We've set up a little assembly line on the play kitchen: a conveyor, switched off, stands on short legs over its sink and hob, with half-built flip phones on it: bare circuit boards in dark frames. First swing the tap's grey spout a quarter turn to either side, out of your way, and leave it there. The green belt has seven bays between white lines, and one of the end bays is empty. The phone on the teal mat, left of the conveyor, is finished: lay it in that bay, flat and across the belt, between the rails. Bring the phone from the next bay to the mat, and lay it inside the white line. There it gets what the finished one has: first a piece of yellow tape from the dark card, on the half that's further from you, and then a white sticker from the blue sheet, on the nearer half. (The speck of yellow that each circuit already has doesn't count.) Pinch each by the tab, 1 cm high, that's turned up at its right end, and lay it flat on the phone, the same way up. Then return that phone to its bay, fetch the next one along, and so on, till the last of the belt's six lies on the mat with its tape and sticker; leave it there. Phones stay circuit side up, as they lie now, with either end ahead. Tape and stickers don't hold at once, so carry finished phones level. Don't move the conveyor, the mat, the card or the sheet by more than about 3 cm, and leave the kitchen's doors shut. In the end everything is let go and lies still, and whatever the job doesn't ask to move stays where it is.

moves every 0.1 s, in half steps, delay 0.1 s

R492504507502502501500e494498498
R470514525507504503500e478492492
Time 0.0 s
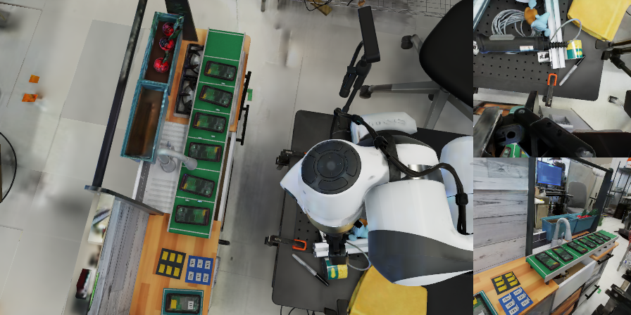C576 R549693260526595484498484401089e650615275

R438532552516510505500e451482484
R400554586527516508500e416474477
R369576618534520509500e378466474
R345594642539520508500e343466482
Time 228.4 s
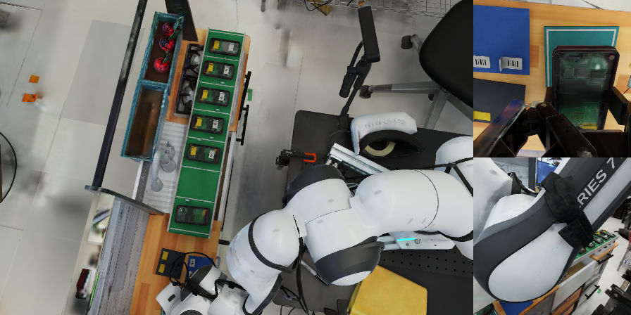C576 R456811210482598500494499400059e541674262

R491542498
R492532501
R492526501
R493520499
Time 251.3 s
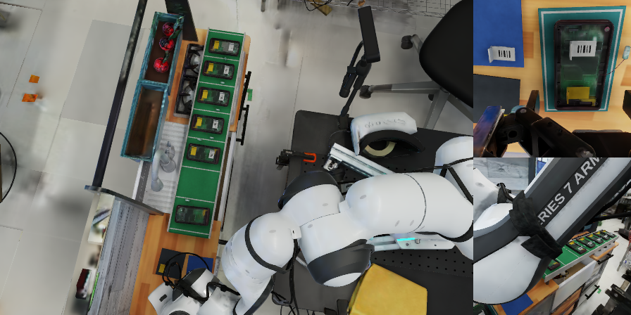C576 R451815211484599501492500400087e540682261

R522538495
R517532495
R511524496
R504512498502500507500
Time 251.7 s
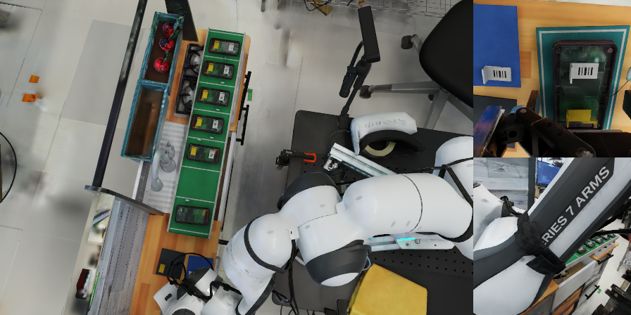C576 R455821210486599500492499400087e540684261

R499502502502500507500
R496498502504500508493
R495496503504500508493
R495496503504500508487
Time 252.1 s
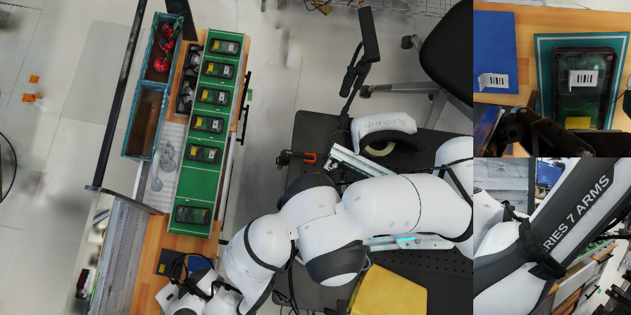C576 R455822210486599500493499400083e540685261

R495496503504500508494
R498496503503500505487
R500494503502502504493
R502494504502500501487
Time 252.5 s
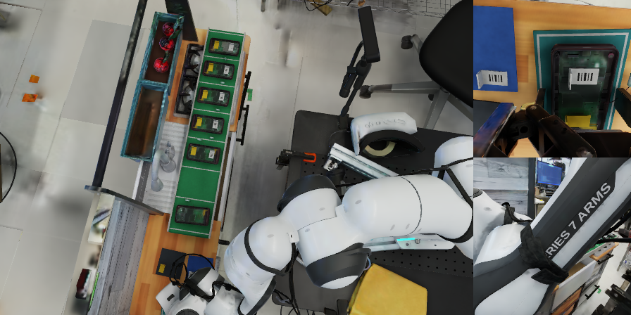C576 R455822209484599500493499400070e540685260

R503492505502500501494
R503492505500500500487
R505492504500500500493
R506494502501500498460
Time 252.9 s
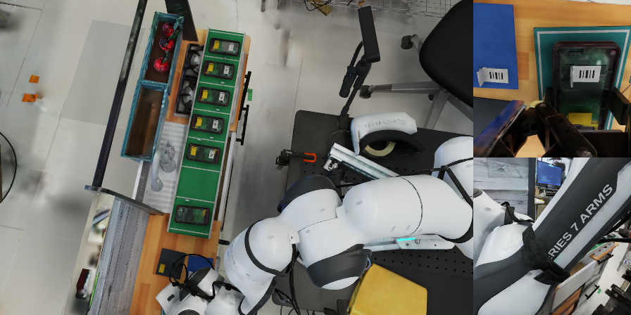C576 R454822210483598501493500400059e540685260

R506496502501500498460
R504494501500500500460
R502490501500500500460
R500478500
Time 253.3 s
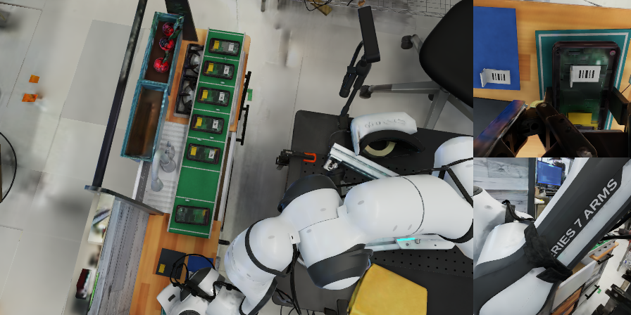C576 R455821210483599501493500400059e540683260

R499466502
R499450507
R502436514
R507428536
